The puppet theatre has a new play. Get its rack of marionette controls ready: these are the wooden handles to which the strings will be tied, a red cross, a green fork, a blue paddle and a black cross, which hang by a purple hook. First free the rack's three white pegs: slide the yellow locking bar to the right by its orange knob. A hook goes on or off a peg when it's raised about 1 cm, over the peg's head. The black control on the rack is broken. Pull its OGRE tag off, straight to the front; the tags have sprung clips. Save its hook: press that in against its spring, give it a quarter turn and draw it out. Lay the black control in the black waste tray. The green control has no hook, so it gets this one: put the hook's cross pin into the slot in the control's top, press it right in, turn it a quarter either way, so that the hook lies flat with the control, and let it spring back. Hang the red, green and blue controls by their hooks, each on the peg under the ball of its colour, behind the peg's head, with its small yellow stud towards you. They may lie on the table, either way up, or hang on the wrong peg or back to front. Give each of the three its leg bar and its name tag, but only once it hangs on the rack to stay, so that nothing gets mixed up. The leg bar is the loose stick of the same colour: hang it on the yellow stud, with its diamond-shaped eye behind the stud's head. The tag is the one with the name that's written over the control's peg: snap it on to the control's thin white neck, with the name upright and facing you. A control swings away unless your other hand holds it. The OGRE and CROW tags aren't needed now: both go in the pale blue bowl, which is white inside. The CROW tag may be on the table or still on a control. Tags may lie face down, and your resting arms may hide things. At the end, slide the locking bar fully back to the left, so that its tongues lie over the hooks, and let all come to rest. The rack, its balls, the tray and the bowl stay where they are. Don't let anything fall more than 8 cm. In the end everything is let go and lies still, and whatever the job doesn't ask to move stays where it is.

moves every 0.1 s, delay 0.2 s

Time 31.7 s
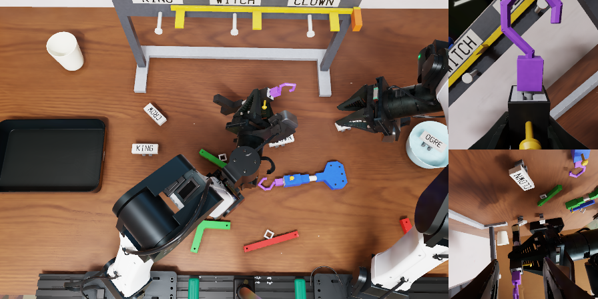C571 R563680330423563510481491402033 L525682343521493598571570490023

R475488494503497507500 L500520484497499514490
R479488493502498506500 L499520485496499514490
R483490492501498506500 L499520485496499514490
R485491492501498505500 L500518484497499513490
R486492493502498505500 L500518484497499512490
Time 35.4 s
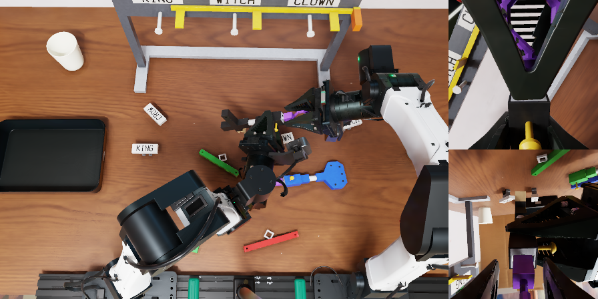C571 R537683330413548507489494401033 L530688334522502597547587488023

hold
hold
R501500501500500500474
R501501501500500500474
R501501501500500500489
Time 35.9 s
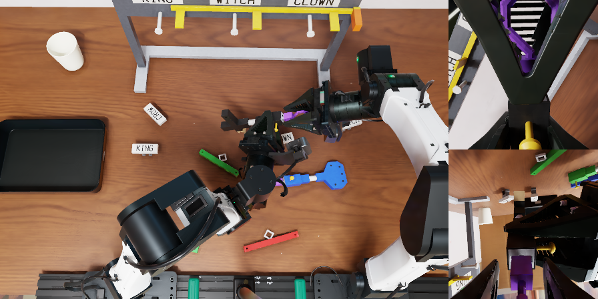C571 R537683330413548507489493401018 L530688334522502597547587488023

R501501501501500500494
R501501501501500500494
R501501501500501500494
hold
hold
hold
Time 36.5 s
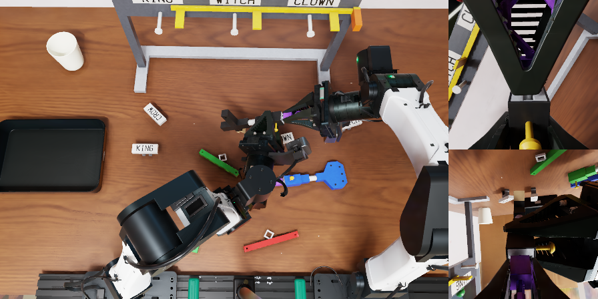C571 R537683330413548507489494401014 L530688334522502598547587487023

hold
R498501501
R495502501
R494503501
R493505501
R495504501 L502499499
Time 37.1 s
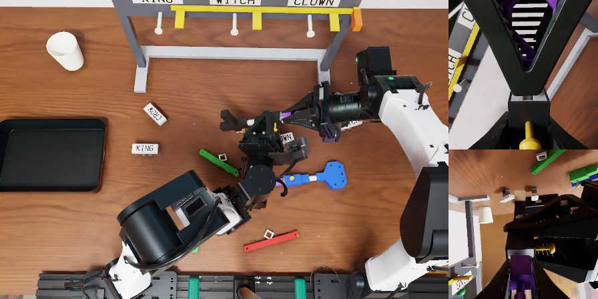C571 R536683330412547508488494401014 L529688334520502598547587488023

R497504500 L504499499
R497503500519490497490 L505499499
R498503500539479494490 L505499499
R498503500555470492490 L505499499
R498503501564465491490 L505499499
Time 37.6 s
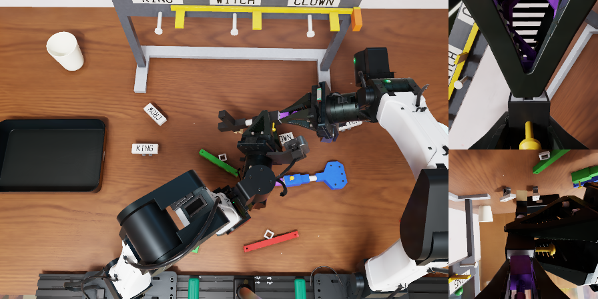C571 R535683330412547508494506400014 L528689334519502598547587489023

R498503501569462491490 L504499500
R499503501571461491490 L505499500
R499502502572461491490 L505499500
R498502502572461491490 L504499500
R498502502556469493490 L503499500
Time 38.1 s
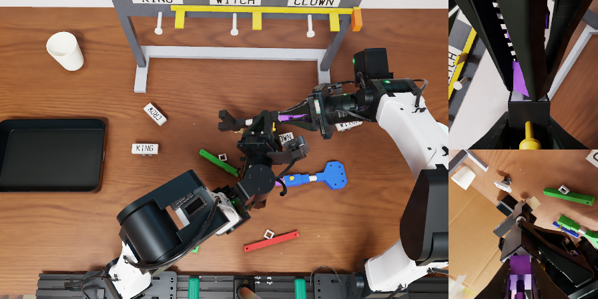C571 R535684330412548508534572440014 L529689334520502598547587488023

R498502502541477495490 L503499500
R498501502525486497490 L503499500
R498501502515492498490 L503499500
R499500502507496499490 L503499500
R499500502503498500490 L503499500
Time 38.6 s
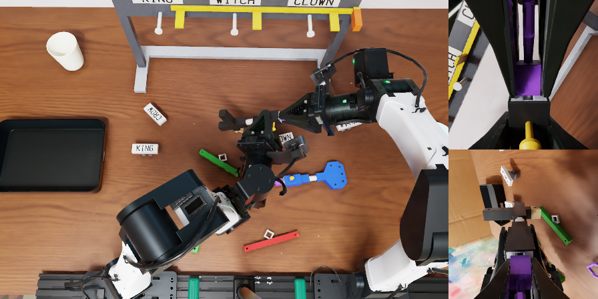C571 R535684330413548508547588489014 L529689334520502598547587488023

R502499502499500500490 L503499500
R504498502497501500490 L503499500
R505496502497501500490 L502499500
R505495503498501500490
R505493504500500500490 L497499502
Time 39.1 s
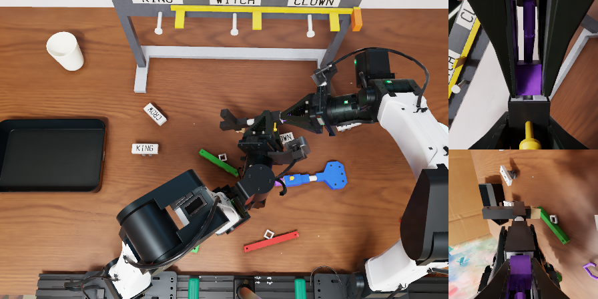C571 R537684329413548508547587487014 L530689334523503597547587487023

R505492504503498500490 L496499502501497499490
R503493504503498500490 L495500502501497500490
R501495505504498500490 L493501503500497500490
R500496505503498501490 L493502503500497501490
R500496505503498501490 L493502503500497501490
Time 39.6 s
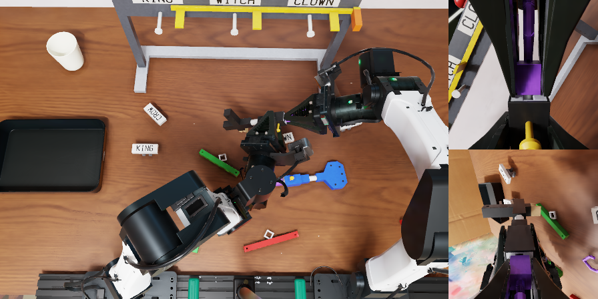C571 R538683329413549507547587486014 L531688333525501597547587487023

R500496505 L494502503500497501490
R500496505 L494503503500497501490
R500497505 L494503503499497501490
R501498504 L495504502
R501499504 L496505501
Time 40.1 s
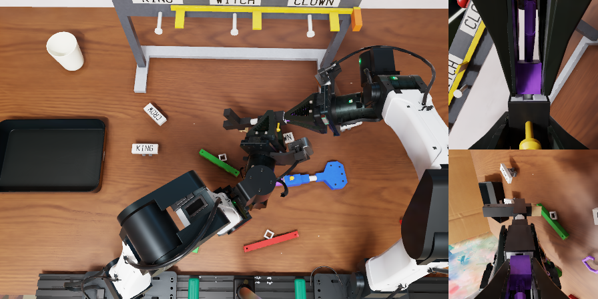C571 R538682329413548507547587488014 L531687333524500597549587488023

R501499503 L497505501
R501499503 L498504500
R501499502 L498504500
R501499502 L498504500
R501498502 L499503499
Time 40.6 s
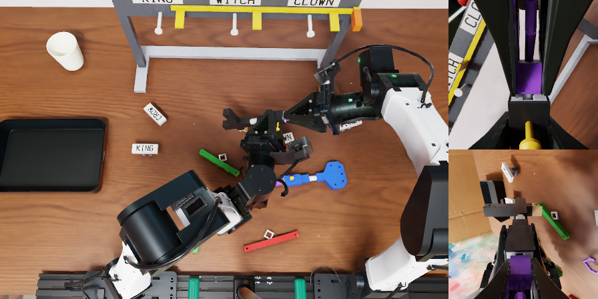C571 R537683329412548506547588488014 L531687334523501597548587488023

R501498502 L499503499
R501499502 L499503499
L499502499
L500502499
L500502499
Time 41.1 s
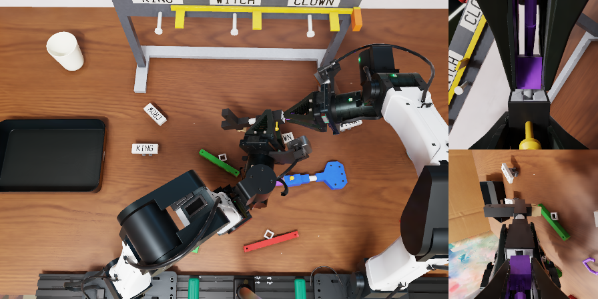C571 R538682329412548506547588488013 L530688334522501598548587488023

L499502499
L499502500
L499502499
L500502499
L500502499
hold
R501499500 L499502499
R502499500
R505497499
R508496498
R513493498
R514492498
R512492499
R509493499503499500490
R505496494 L501497502
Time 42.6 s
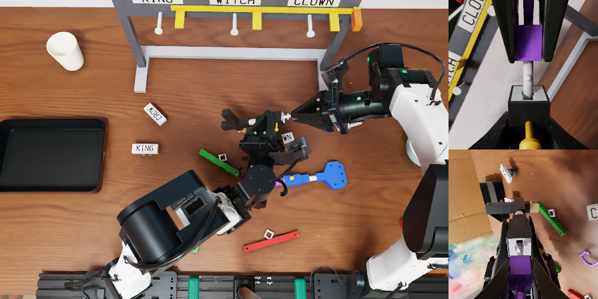C571 R543680330413548509547587488013 L530689333523503597547588487023

R501502488497498501490 L502494502
R502502488497497501490 L502494502
R502501488497497501490 L502494502
R501501490497497501490 L503495502
R498504491497497501490 L503495502
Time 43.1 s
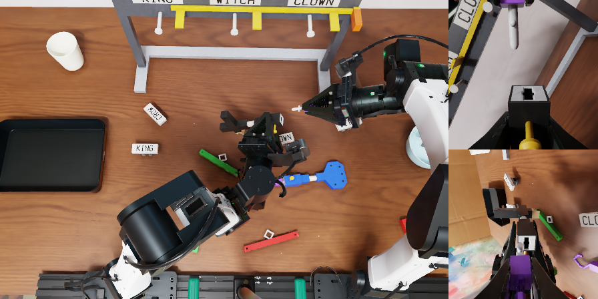C571 R547677331413548511547587490013 L530690333523503597546588486023

R496505490496497502490 L502495502
R494506489496498502490 L502496502
R494506490495498502490 L501497501
R494506489495498501490 L501498500
R494506489495498501490
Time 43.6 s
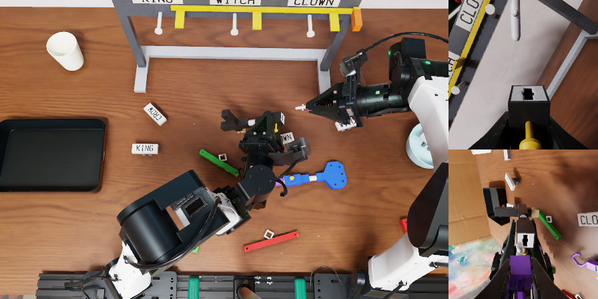C571 R548676332413548511547588492013 L530688334523502597547587487023

R494506490495498501490
R495506491496498501490
R496506493497499501490
R497506495
R498503496
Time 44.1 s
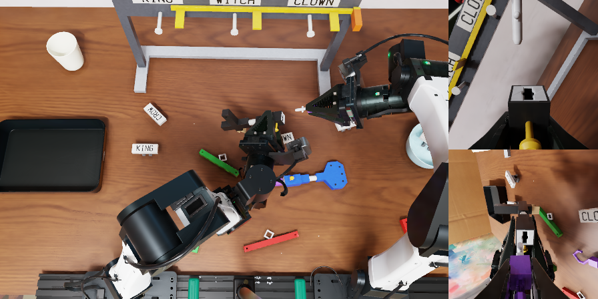C571 R548677330413548510547588490013 L530688334523502597547587487023

R498501498
hold
hold
hold
hold
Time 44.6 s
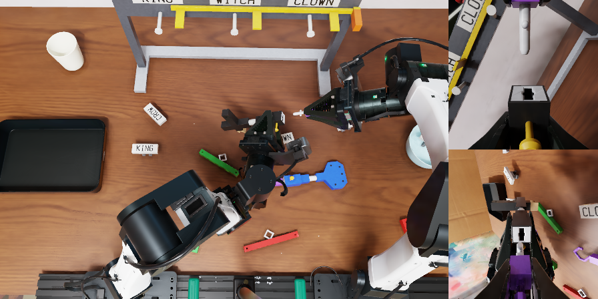C571 R547678329412547508546588489013 L530688334523502597547587487023

hold
L493501500499499502490
L487502500498498504490
L473504499494496508490
L459503498492494512490
L460496499494494508490
L458495499494494507490
L456502497491494509490
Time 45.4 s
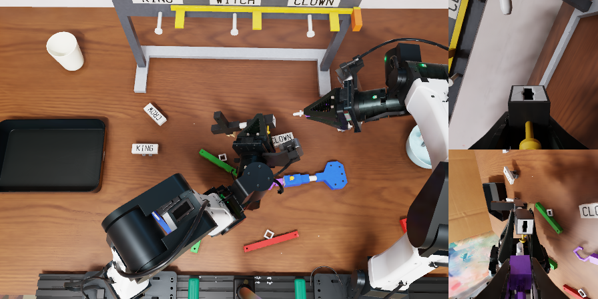C571 R547678329412547508546588489013 L522690333518512598538591482023

L456503497491494508490
L456500497491494506490
L455503496489494506490
L459504496489495505490
L460504496488496503490
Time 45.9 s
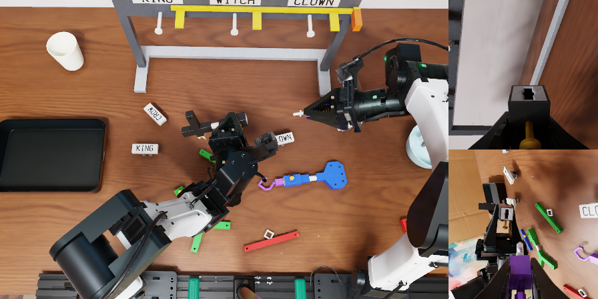C571 R547678329412547508546588488013 L506692333504529596525592471023

L458506495486496503490
L463504496488496501490
L465502497488496499490
L464502497487496499490
L468498500489496498490
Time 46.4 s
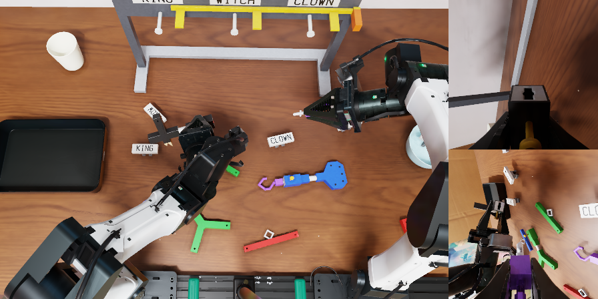C571 R547678329412547508546588488013 L488695331492547588520587455023

L470493502490496496490
L468495501488495496490
L471496500489496496490
L472496501489496494490
L469497500488496494490
